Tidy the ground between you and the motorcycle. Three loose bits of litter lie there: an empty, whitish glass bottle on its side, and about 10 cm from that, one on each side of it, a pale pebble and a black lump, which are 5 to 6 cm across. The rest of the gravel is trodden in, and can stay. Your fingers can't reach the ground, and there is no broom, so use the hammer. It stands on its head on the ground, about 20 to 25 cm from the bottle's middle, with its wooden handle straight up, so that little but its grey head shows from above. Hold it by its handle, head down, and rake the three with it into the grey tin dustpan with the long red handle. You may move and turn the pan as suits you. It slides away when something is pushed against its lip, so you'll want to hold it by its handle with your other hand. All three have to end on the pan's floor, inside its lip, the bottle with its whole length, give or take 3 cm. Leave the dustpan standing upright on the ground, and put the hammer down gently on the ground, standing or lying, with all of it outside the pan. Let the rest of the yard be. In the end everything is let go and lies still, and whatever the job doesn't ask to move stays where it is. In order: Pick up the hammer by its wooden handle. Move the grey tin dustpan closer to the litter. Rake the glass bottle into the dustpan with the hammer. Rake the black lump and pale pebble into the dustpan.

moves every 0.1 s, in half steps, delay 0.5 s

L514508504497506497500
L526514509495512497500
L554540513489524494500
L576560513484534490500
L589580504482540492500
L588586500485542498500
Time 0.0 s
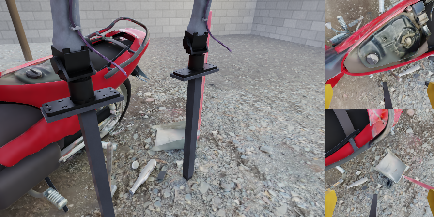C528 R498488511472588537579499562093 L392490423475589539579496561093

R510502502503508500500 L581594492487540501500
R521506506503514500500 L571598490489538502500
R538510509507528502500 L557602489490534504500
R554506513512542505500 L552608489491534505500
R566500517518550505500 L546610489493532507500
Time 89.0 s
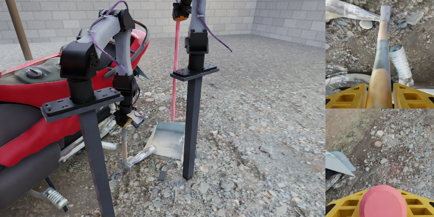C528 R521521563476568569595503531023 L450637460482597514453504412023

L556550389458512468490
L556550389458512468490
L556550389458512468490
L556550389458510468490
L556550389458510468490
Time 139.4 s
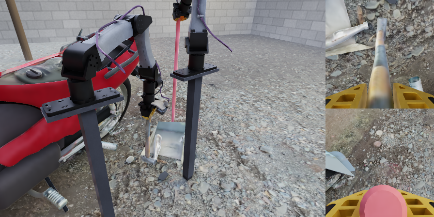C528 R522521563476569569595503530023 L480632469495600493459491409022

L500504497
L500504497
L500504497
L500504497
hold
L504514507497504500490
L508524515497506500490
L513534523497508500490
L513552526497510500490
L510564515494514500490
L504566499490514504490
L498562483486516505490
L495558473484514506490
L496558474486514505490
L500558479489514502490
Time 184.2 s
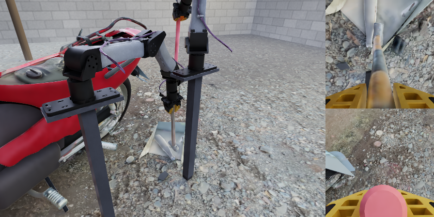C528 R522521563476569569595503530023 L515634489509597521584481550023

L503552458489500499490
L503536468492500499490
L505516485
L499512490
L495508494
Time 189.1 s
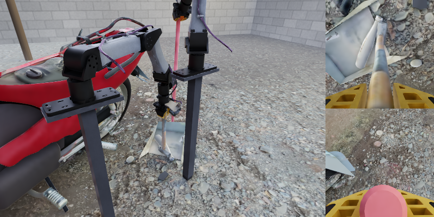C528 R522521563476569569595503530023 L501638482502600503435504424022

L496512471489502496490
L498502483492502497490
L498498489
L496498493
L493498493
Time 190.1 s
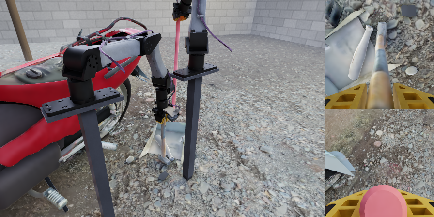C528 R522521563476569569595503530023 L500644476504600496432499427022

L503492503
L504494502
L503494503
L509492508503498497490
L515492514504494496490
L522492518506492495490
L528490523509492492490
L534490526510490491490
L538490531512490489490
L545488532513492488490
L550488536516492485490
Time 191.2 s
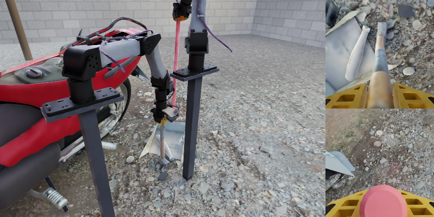C528 R522521563476569569595503530023 L498644475503600494432498426022

L554488537516492485490
L557488538518492484490
L552488537516494485490
L545488535515496487490
L539488535513496488490
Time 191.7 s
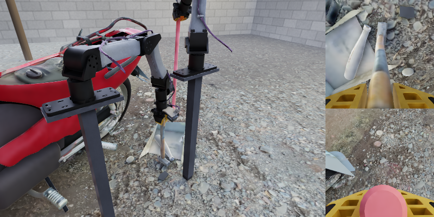C528 R522521563476569569595503530023 L499644475504600495435499424022

L533488535513496488490
L533488535512496489490
L533488535512496489490
L531488532512498489490
L528490529510498491490
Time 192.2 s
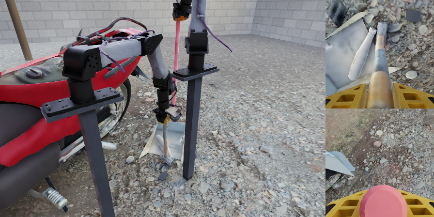C528 R522521563476569569595503530023 L502644476506600497437502423022

L524492524510500491490
L523492525510500491490
L521492524509502492490
L521494524509502492490
L518494524509502492490
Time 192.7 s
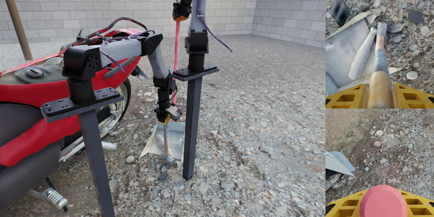C528 R522521563476569569595503530023 L503644477507600498438502422022

L517496522509500492490
L512498519507500493490
L509498516507500496490
L508498515507500496490
L508500515507500496490
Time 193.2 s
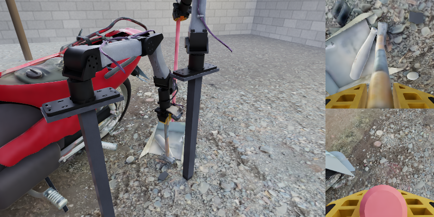C528 R522521563476569569595503530023 L504643477507600498438503422022

L506500513506500498490
L503500513506500498490
L503500513
L504500510
L501500507
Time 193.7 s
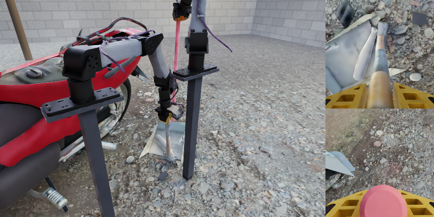C528 R522521563476569569595503530023 L505643478509600499438505422022

L500500506
L498500504
hold
hold
hold
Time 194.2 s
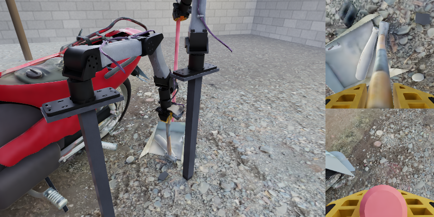C528 R522521563476569569595503530023 L506643479510599501438507422022

L502502506503498500490
L508502509504498499490
L512502511506496498490
L516502515507494496490
L520502517509494495490
L524504518510494494490
L523504517509494495490
L520502517509496495490
L515500516507496496490
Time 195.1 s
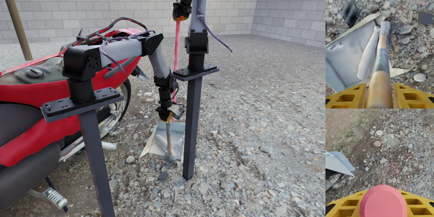C528 R522521563476569569595503530023 L507643480511599502439508421023

L510498515507498496490
L508498512506498498490
L505498512
L504498510
L504498510
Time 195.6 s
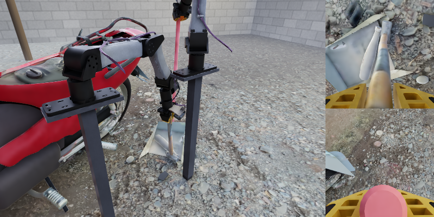C528 R522521563476569569595503530023 L509644481512599504440511421023

L502498509
L502498509
L502498509
L501498507
L500498506
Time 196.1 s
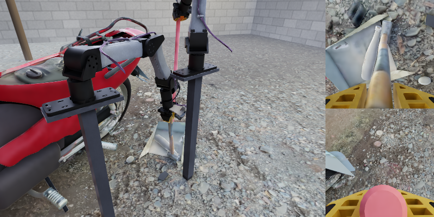C528 R522521563476569569595503530023 L509643481513599505440512421023

L500500506
L500498506
L500498506
L500498506
L500498506
L500498506
L501498504
L501498504
L501500504
L500500503
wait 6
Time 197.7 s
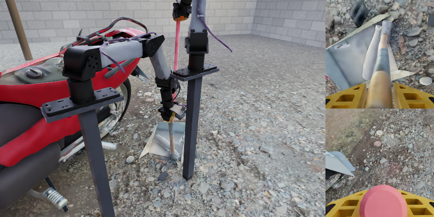C528 R522521563476569569595503530023 L510643482513599507441514421023

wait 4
L495486494496496501490
L489470488493492504490
L481450482488484508490
L473432473484478512490
L473416457474454515490
L477406443462434518490
L468410427452414515490
L455420407442402513490
L439438380434398510490
L424456356426396507490
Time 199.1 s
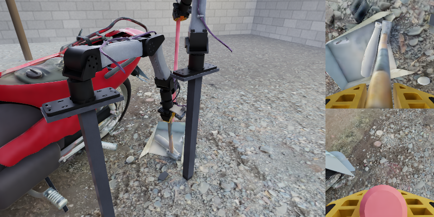C528 R522521563476569569595503530023 L508642482511599509449513415023

L424474332423402507490
L424486324425406505490
L434492313428412503490
L446492310432416496490
L469498330442432495490
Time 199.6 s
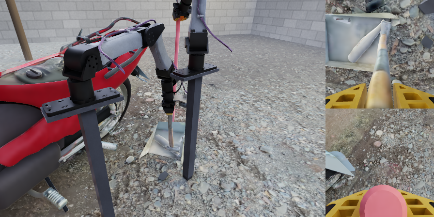C528 R522521563476569569595503530023 L508632480513599505500505400022

L489502352451448496490
L506508383460466498490
L515516396466480501490
L502514400464488502490
L484514397460492503490
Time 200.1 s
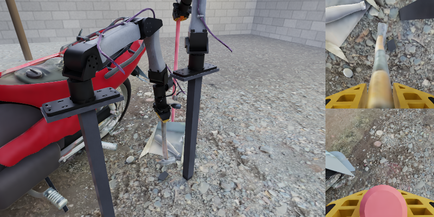C528 R522521563476569569595503530023 L498635460516598493549486414022

L463516389454496509490
L451518378448496514490
L444520370445498516490
L441522370445498516490
L441520373445498516490
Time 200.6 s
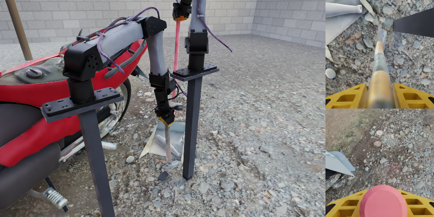C528 R522521563476569569595503530023 L507636460524597502558487419022

L445518378447500515490
L450516386451500514490
L458512401457500514490
L461510417464500513490
L467508436471500512490
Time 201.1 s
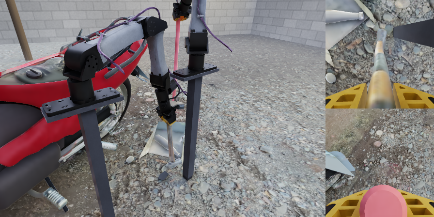C528 R522521563476569569595503530023 L507636459524597501559486420022

L471506449477500513490
L473506457481500512490
L473506460481500512490
L474506462482500510490
L475506463482500510490
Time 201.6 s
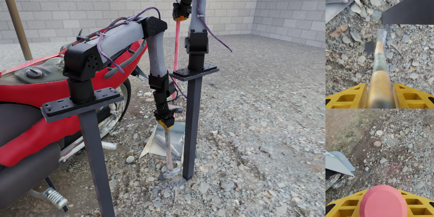C528 R522521563476569569595503530023 L504637451524597489559477422022

L479504468484500509490
L483502472487500509490
L487500479490500506490
L494498490494500502490
L497498497
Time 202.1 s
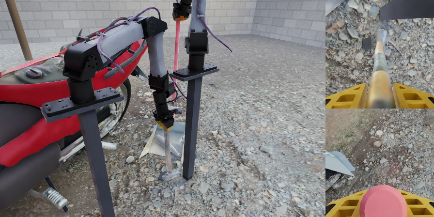C528 R522521563476569569595503530023 L503638449522597487559476423022

hold
L503498503
hold
hold
hold
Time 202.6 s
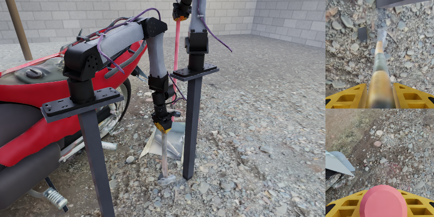C528 R522521563476569569595503530023 L501638445518596481560474425022

hold
L497506505503496497490
L494512508504492496490
L489520512507488493490
L488528513510486491490
L487534509512486492490
L488536505510488494490
L490536501506490495490
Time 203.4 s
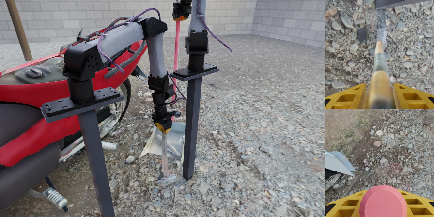C528 R522521563476569569595503530023 L501638446519596481560473425022

L493534501506492495490
L496524501504494496490
L501514504504496496490
L506506510506496495490
L510502515509496495490
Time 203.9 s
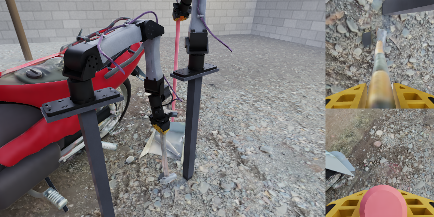C528 R522521563476569569595503530023 L499643448524596487565474428022

L512500516509498495490
L510500515509498495490
L510500515509498495490
L509500510506498495490
L505500506
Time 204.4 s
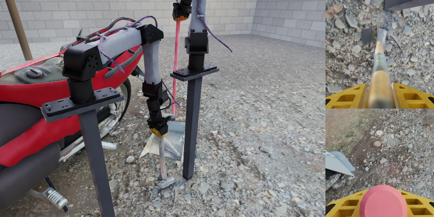C528 R522521563476569569595503530023 L497646446523596486566474430022

hold
L498502494
L498502491
L496502493
L499500496
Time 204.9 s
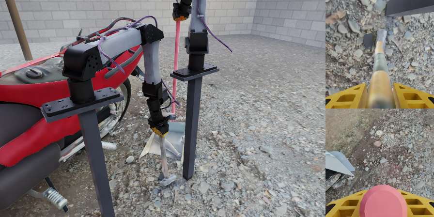C528 R522521563476569569595503530023 L498646449526596490566475430022

hold
hold
hold
L491500511
L480500520501502501490
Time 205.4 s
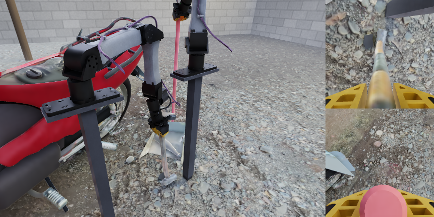C528 R522521563476569569595503530023 L498646448526596490566474430022

L474498534503510503490
L470498545505520506490
L475496554508536506490
L481494557509548508490
L487492557511558509490
L487492554512566511490
L488494550513570512490
L489494545513570515490
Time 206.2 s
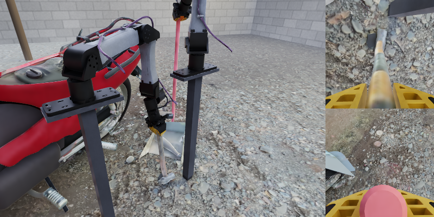C528 R522521563476569569595503530023 L494646452526596488564474428022

L488494540515568516490
L486494539513564518490
L488492540516558518490
L490492546516552518490
L491490553520544517490
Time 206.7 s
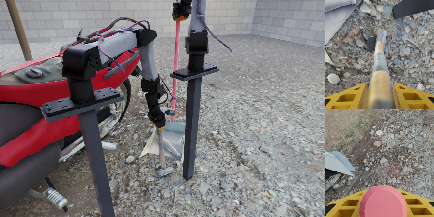C528 R522521563476569569595503530023 L496645464524596488536480409022

L495486561522540515490
L497482566525534516490
L498482574529528515490
L499480578532524515490
L499480581535520515490
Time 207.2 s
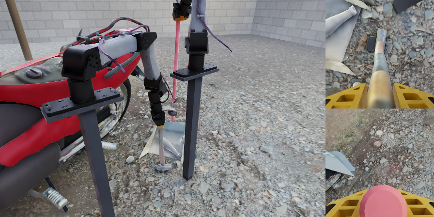C528 R522521563476569569595503530023 L496645469519597488508486401022

L498482576532516515490
L497482569529512515490
L499482565528510513490
L499482562525508513490
L498482561525508513490
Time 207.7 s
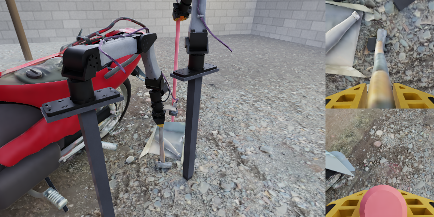C528 R522521563476569569595503530023 L497645473518598490495490401022

L498480561525508513490
L496482559525506513490
L494484553522504513490
L492486542518502511490
L490490528514500509490
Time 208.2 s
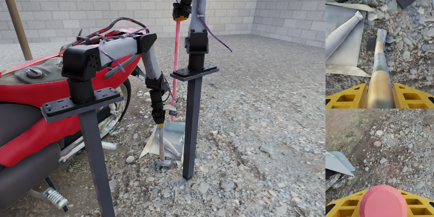C528 R522521563476569569595503530023 L497645474518598491493492401022

L490494516508500506490
L494494508504500504490
L497494505
L498494504
L500494503
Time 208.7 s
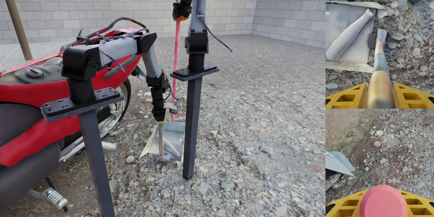C528 R522521563476569569595503530023 L497644480514599498490500400022

L500494503
L500494503
L500494503
L500494503
L500494503
L500496503
L500494503
L500494503
L500496503
L504494507503500500490
L508494512506502500490
L510494518510502499490
L516494524511504498490
L520492528514504498490
L524492533516504497490
L526492536517504495490
L527492540520506496490
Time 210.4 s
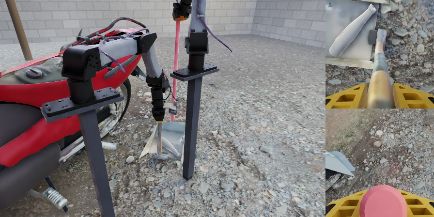C528 R522521563476569569595503530023 L496644481512599500490501401022

L526492538517504495490
L523492535517504495490
L522492534514502495490
L519494531514502495490
L517482525513500497490
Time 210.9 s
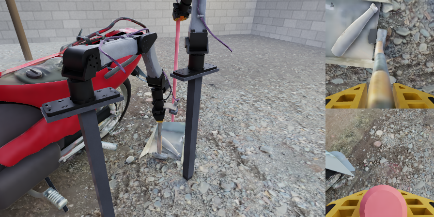C528 R522521563476569569595503530023 L496644482511599502488503401022

L514472519510498496490
L508454509506494498490
L503432500503492497490
L491420490501478499490
L485418486503466497490
L474430483509452498490
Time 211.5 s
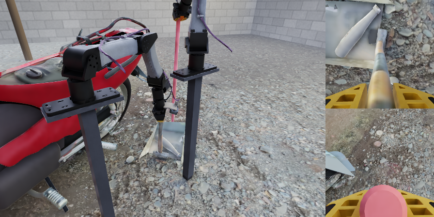C528 R522521563476569569595503530023 L497644482512599504488506401022

L464444481513440497490
L455456479514432498490
L448464477513428499490
L440470481515428502490
L431474486517428504490
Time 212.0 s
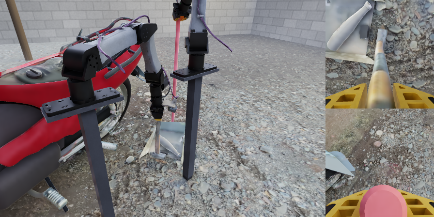C528 R522521563476569569595503530023 L493635474510600501497501400022

L426480501522432507490
L424484514528436510490
L426490528532442515490
L427492538534448518490
L429494547534452521490
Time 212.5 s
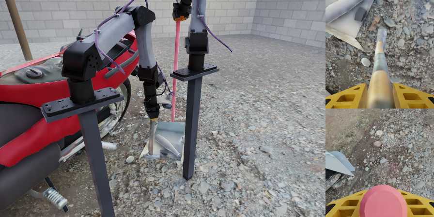C528 R522521563476569569595503530023 L484629462508600506532503405022

L429498549535454522490
L429504549534458523490
L425512545532462527490
L424522541528468529490
L421532538525472531490
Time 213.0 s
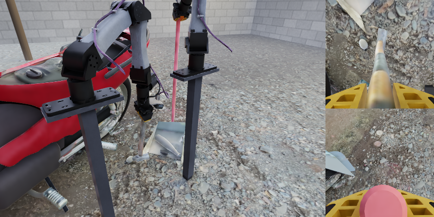C528 R522521563476569569595503530023 L474629460500599514557512419022

L417542536524476533490
L414550536525476534490
L416548532523478535490
L419542529523480535490
L429530525522482534490
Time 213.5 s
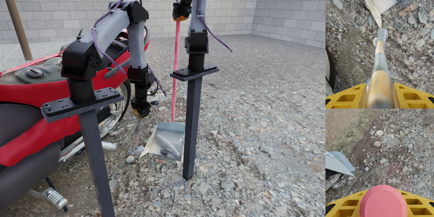C528 R522521563476569569595503530023 L470628467494597524568522430022

L435520523522484531490
L442514522522486528490
L446512524522486528490
L445512522522486528490
L445514522522486528490
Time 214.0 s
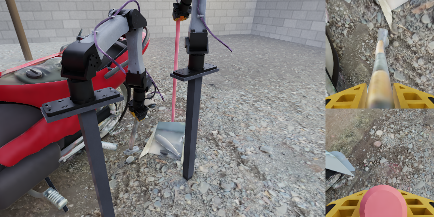C528 R522521563476569569595503530023 L465634470488596526570526434022

L445510519520486528490
L446502518518486527490
L452490518515488526490
L461484519516490524490
L469482519513494521490
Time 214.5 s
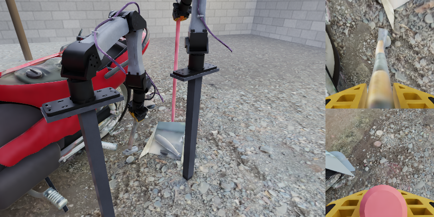C528 R522521563476569569595503530023 L464636471488595527570528434022

L476484518512494516490
L481488514509496513490
L484490506505496512490
L486494502504498510490
L490496498501498507490
